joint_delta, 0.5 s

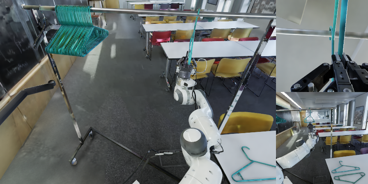R joints 0 79 74 -52 111 84 159, 690 386 650, 4 -1 100, -48 88 2, 7. Camera -117 -14 994, 55 58 -60, 72 -69 -1

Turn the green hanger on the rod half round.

R501502497509486502516493
